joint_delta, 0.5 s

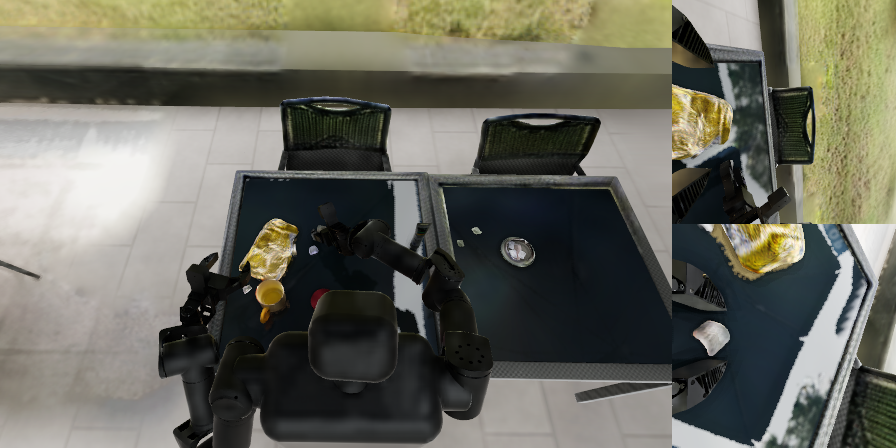R joints -61 -12 74 -71 -75 38 -25, 595 92 12, 59 40 -70, 56 -83 -1, 53. L joints 25 11 48 -159 29 62 -34, 370 333 229, 92 -26 -30, -27 -96 2, 94. Camera -115 26 1223, 52 1 -86, 1 -100 0

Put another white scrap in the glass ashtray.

R500499501498501500503478
